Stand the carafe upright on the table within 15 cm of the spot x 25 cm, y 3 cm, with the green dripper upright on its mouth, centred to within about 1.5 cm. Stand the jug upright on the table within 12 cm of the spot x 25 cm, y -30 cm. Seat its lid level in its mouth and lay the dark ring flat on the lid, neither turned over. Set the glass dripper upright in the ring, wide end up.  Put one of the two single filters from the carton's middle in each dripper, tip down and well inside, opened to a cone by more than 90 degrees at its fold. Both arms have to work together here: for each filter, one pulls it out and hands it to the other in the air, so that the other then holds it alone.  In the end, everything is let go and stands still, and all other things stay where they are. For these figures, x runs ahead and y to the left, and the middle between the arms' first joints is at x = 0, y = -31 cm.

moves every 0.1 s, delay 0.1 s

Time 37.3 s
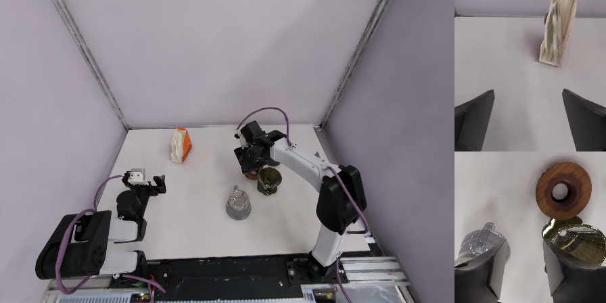C550 R520675365479590538589502546045 L419677359500503600600499500086

R505508519
R503505517502499500500
R502503516
R501504515
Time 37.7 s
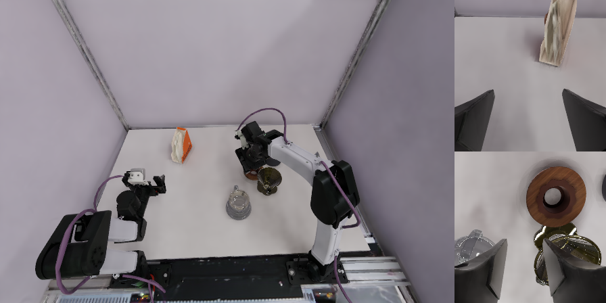C550 R522680368481591537588499547045 L419677359500503600600499500086

R501504514
R502504514
R502505513
R502504512502500501500
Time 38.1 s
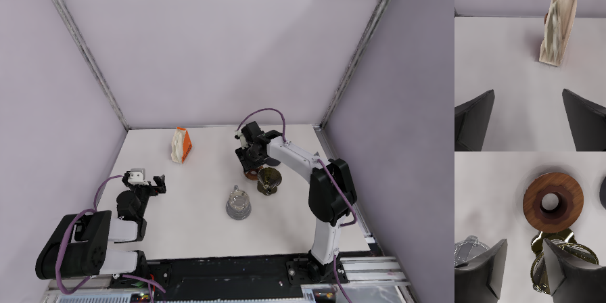C550 R522682371481591537588499548045 L419677359500503600600499500086

R501502509
R501501507
R501500506
R501500505
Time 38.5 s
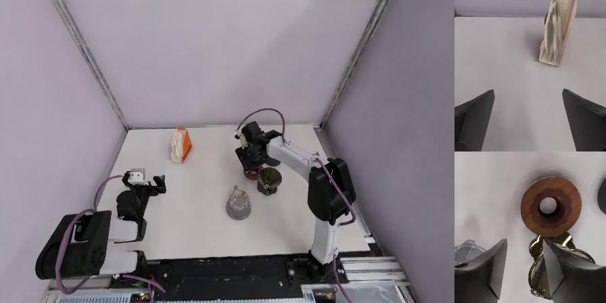C550 R522682372481590538588498548045 L419677359500503600600499500086

R501501505
R501501505
R501501504
R499499502
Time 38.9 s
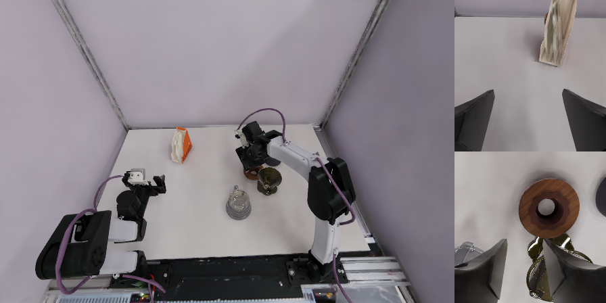C550 R523683373481590539588498548045 L419677359500503600600499500086

R498498501
R498498500
R498498500
R498498500
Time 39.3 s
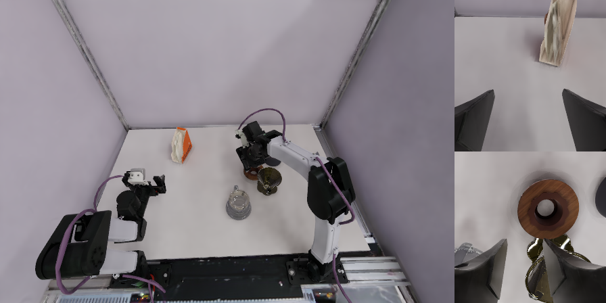C550 R523683373481590539588498547045 L419677359500503600600499500086

R499498500
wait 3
R499508504500501500500
R498516508500503500500
R497527513500505500500
R498534514499506500500
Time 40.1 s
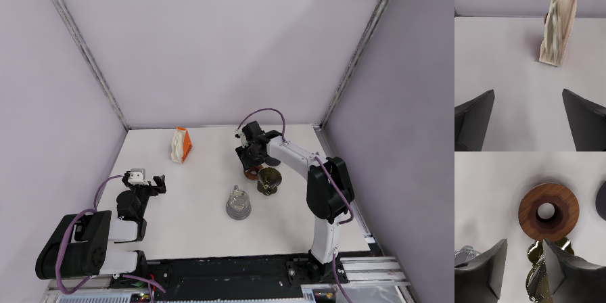C550 R522684375480590539588499548045 L419677359500503600600499500086

R499532513499507500500
R501529509499507500500
R503525506500506500500
R504523504500506499500
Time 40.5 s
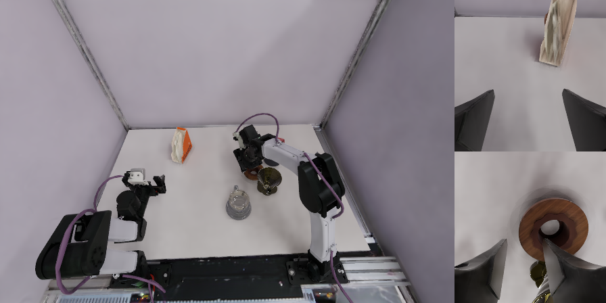C550 R519692378480590539589500545045 L419677359500503600600499500086

R506524502499505498500
R507522499498505498500
R508522497498504498500
R509521495497504498500
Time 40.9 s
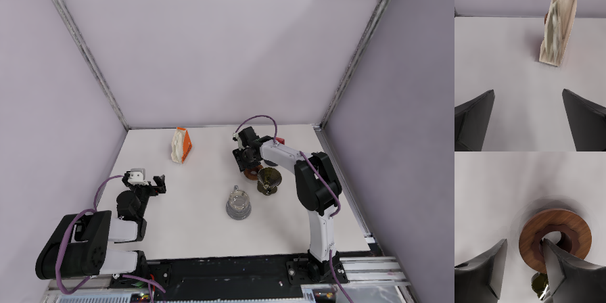C550 R518695380480589541590500544045 L419677359500503600600499500086

R509522495498504497500
R509522495497504497500
R509522494497504497500
R508519494497504497500
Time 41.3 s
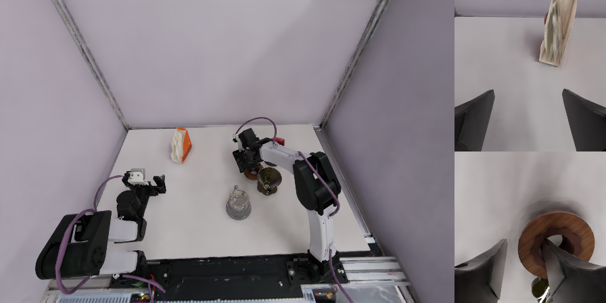C550 R518697381480589541590500544045 L419677359500503600600499500086

R508517494497504498500
R509517493497503498500
R509517492496503497500
R509517492496503497500
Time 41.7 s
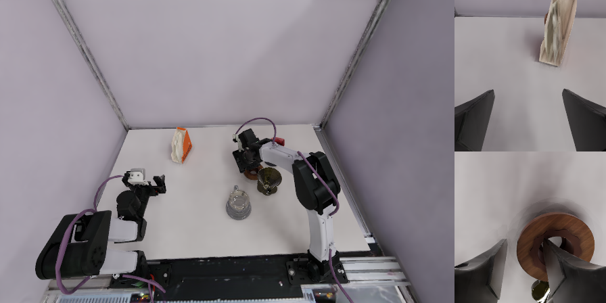C550 R518698381480588542590500543045 L419677359500503600600499500086

R509516491496503497500
R508515492496503498500
R506510494497502498500
R503502500
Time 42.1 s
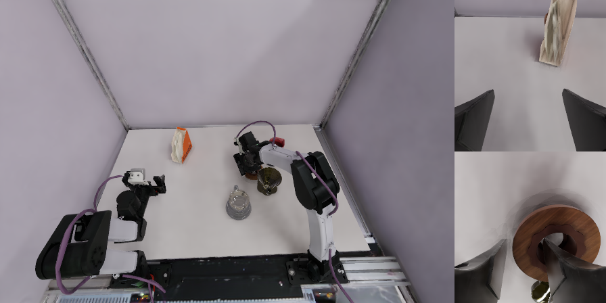C550 R520702379482590539591500542045 L419677359500503600600499500086

R501497502
R500496501
R500496501
R499496501
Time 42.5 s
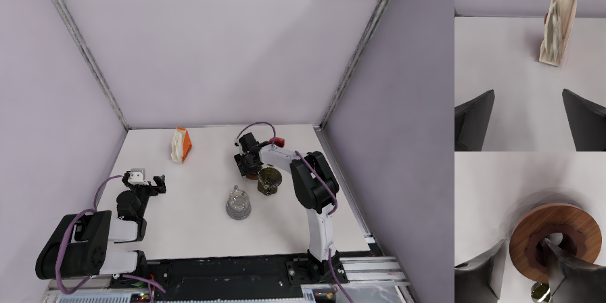C550 R521703379483591539591499541045 L419677359500503600600499500086

R499496501
R499496501
R499496501
R499496501
R499496501
R499496501501500500466
R499496501501500501466
R499496502501500501475
R498496502501500501480
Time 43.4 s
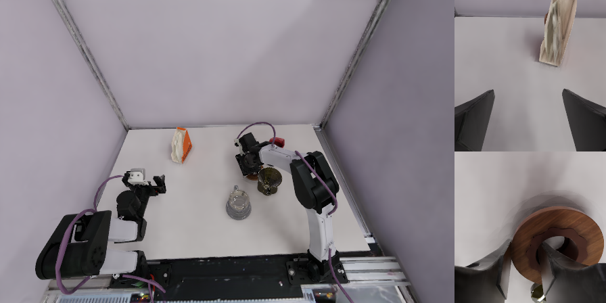C550 R521703379484591539591499541032 L419677359500503600600499500086

R499496502501500501480
R499496502501500501480
R499496502
R499496502
R499497502
R499497501
R499497501
R499497501
R499498501
R499498501
R500498501
R500498501
R500498501
R499498501
R499498501
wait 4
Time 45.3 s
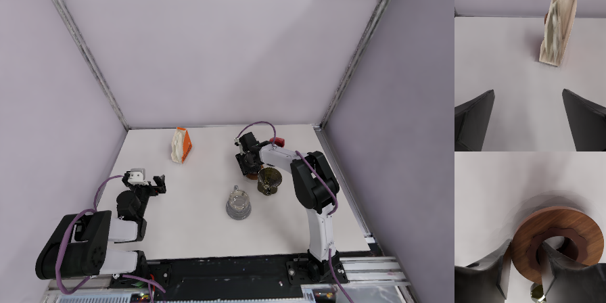C550 R521702379484590539591499540032 L419677359500503600600499500086

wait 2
R499490500
R498480500
R494464501
R491453500
R488445494
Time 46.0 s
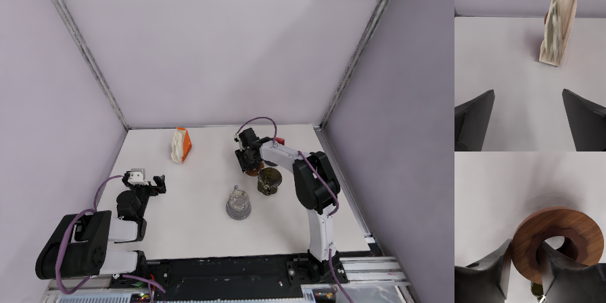C550 R520695382482589542592500540032 L419677359500503600600499500086

R487444486496500498490
R487445475494499496490
R487446470493499495490
R490447467493500494490
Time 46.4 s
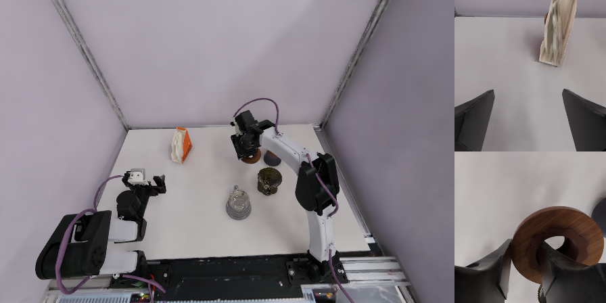C550 R513673384479586545591501541032 L419677359500503600600499500086

R491451465492501494490
R492467455490501493490
R491484446488501491490
R493515440485501489490
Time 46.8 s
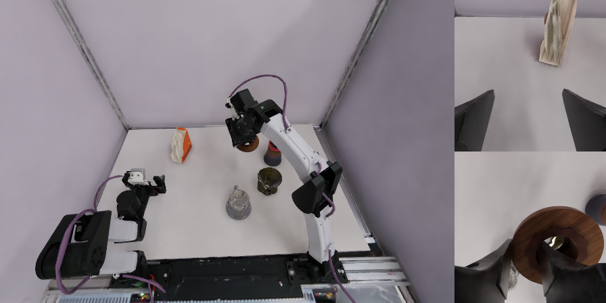C550 R507647376474583550591503542032 L419677359500503600600499500086

R495527441487501490490
R499531447491502492490
R502527454495502494490
R497524463500503497490
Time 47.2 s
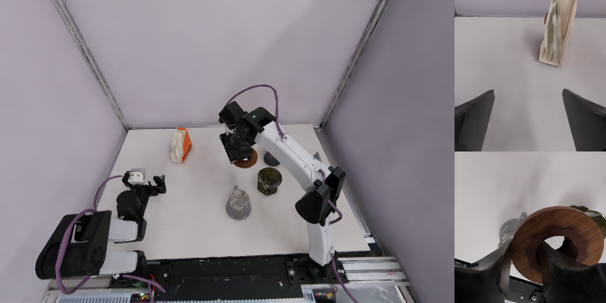C550 R505651357481590539590501543032 L419677359500503600600499500086

R493528467
R492533468
R491535472
R491533477
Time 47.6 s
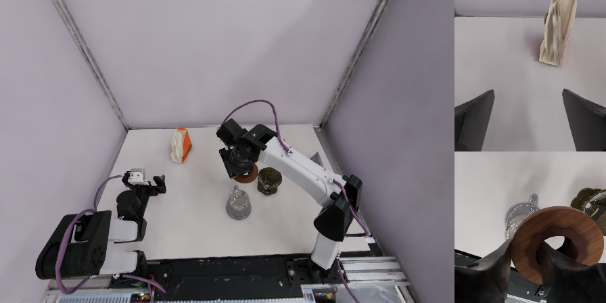C550 R504656345481590539590501543032 L419677359500503600600499500086

R492531482501502498490
R494528486
R496525489500502497490
R499521493500502497490
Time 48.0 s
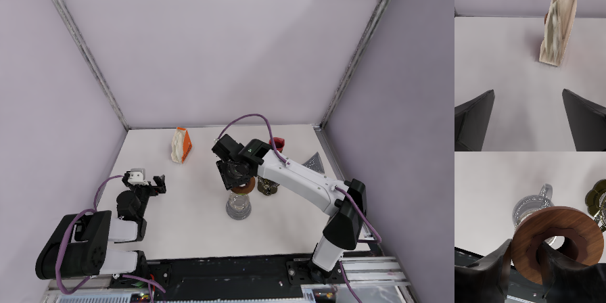C550 R502662338480590539590502543032 L419677359500503600600499500086

R500520494500501496490
R501521493500501496490
R501521492500501495490
R501521492499501495490
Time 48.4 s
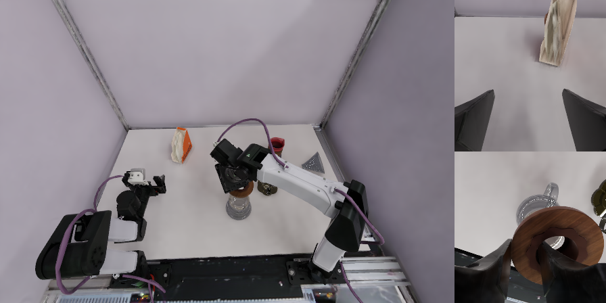C550 R500664336479589540591503542032 L419677359500503600600499500086

R502521492499501495490
R503522493499501495490
R504521493499500495490
R504518495500500495490
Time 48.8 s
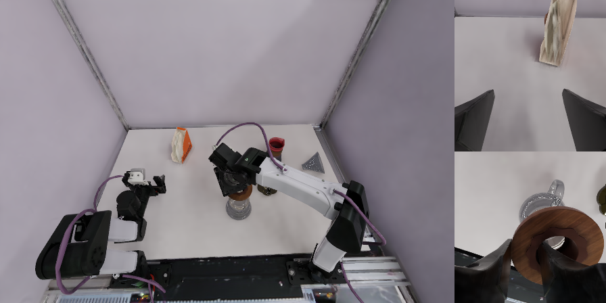C550 R499666334479589540591503542032 L419677359500503600600499500086

R504515497500500495490
R505514498500500495490
R506515497499500495490
R506515497499500494490
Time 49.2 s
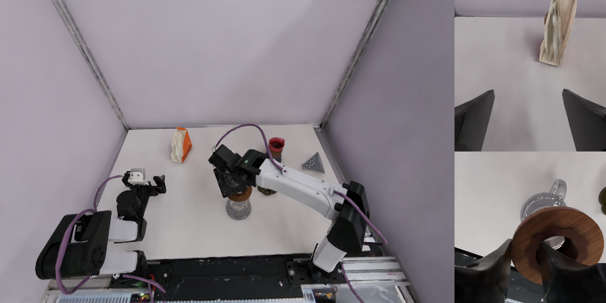C550 R499666334479589540591503542032 L419677359500503600600499500086

R506514497499500495490
R503509498500500496490
R502507499
R501504501
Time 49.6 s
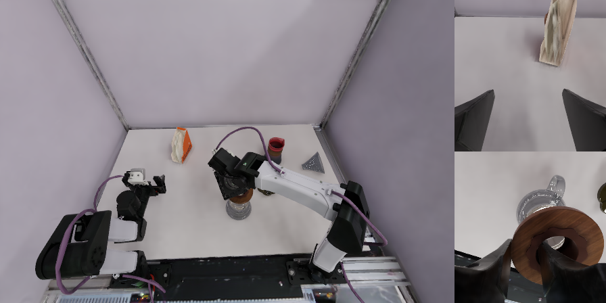C550 R500669333482590540591500542032 L419677359500503600600499500086

R501504501
R500504501
R500504500
R500503500
R500503500
R500503500
R500503500
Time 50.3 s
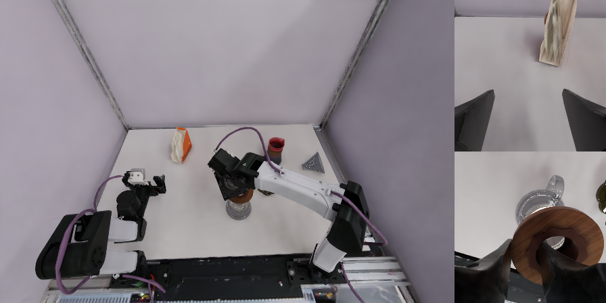C550 R500669333482590541591499542032 L419677359500503600600499500086

hold
hold
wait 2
R500508500499500501490
R500515499
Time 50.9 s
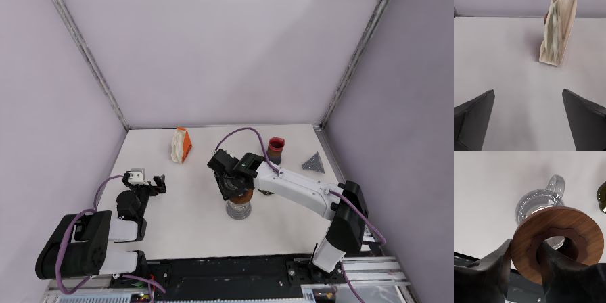C550 R500670333483590540591499542032 L419677359500503600600499500086

R500514499
R497512499
R494508502500500503490
R494509501500500503490
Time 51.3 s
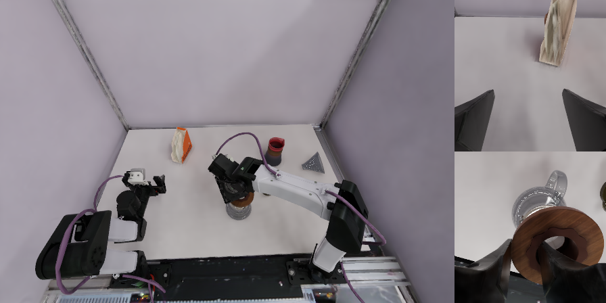C550 R502675333485591539591497542032 L419677359500503600600499500086

R495508501
R495508500
R496509500
R496509500
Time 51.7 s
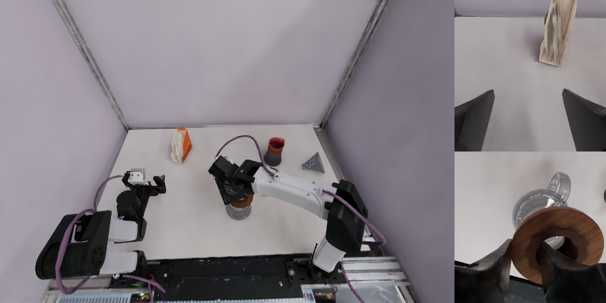C550 R501678333484590539591498542032 L419677359500503600600499500086

R496509500
R496505500
R496502500
R496500500
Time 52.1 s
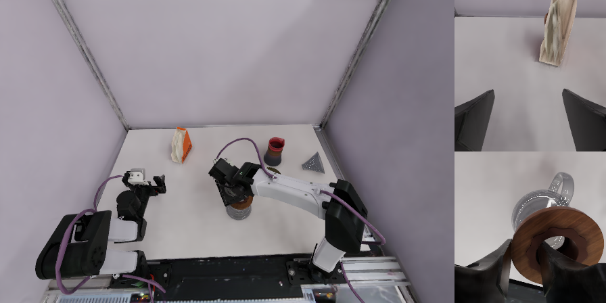C550 R501681333484590539591498542032 L419677359500503600600499500086

R496500500
R497500499
R497500499
R498500499
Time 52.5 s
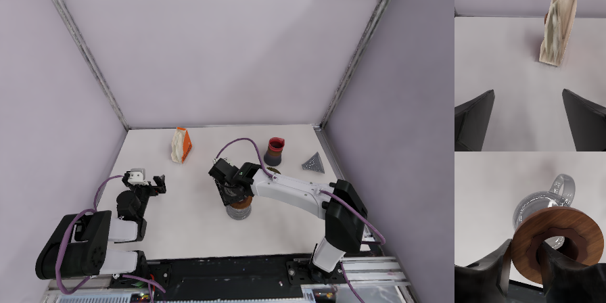C550 R501680333483590540591499542032 L419677359500503600600499500086

hold
R499500499499500501514
R500500500500500500510
R500500500500500500509
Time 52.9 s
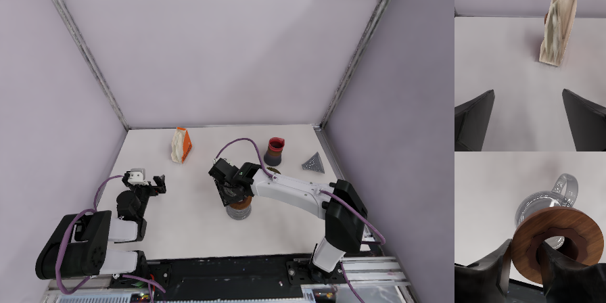C550 R500680333482590539591500542037 L419677359500503600600499500086

hold
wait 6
R501489500
R501478500
R504461510499502501494
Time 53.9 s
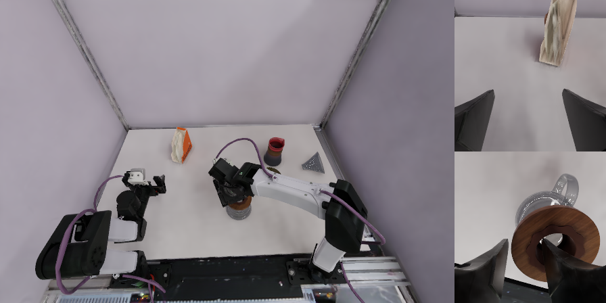C550 R500680333482591539591500542042 L419677359500503600600499500086

R506446521498504504494
R514440532496507506495
R524444536494508506500
R535451532493507505500
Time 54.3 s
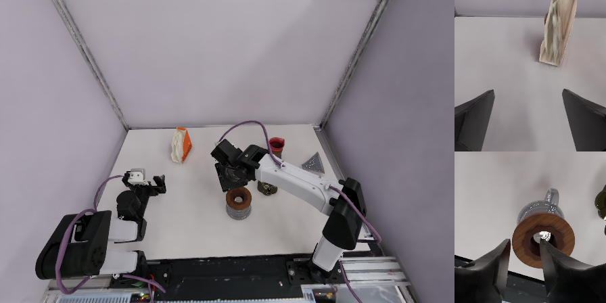C550 R501665341479589540593506535037 L419677359500503600600499500086

R541456529492507506500
R541466523493505507500
R538474520494504507500
R534481518495503507500
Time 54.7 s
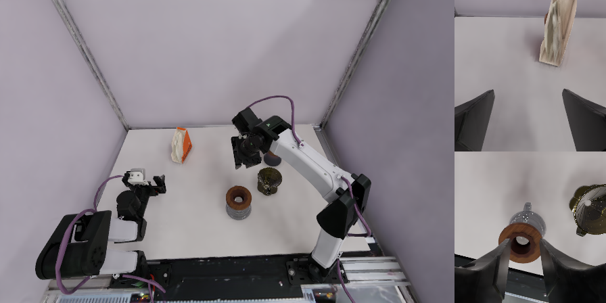C550 R513652355477589540596515522037 L419677359500503600600499500086

R519487510497500505500
R519488513498500507500
R521490516499501508500
R527489524500503510500
